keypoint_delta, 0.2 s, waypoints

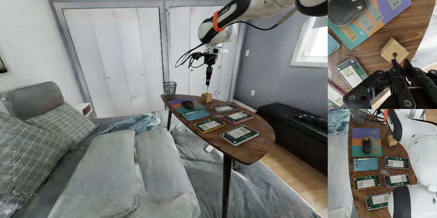R 270 200 792, -4 100 1, 32 1 95, 18. Camera 327, -2 42 91, 100 5 0

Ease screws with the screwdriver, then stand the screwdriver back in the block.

R500510506508500513496500480
